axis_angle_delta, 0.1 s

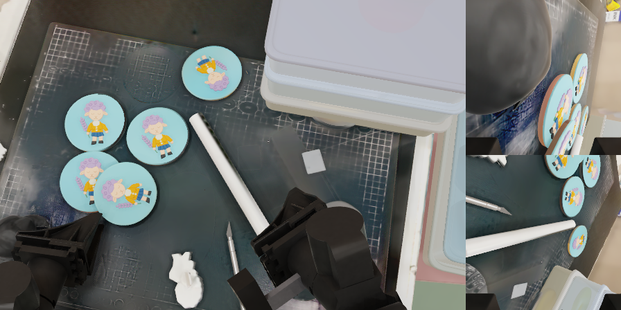R 386 -42 142, 49 50 -71, 51 50 70, 30. L 321 245 24, 87 4 -49, 49 4 87, 25. Camera 216 16 893, 28 5 -96, 19 -98 0

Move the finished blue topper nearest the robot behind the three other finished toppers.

right position: 0.0 0.0 0.0; gripper: 2.9
left position: 0.6 0.1 -0.1; rotation: 0.13 -0.43 0.89 1.1; gripper: 2.6
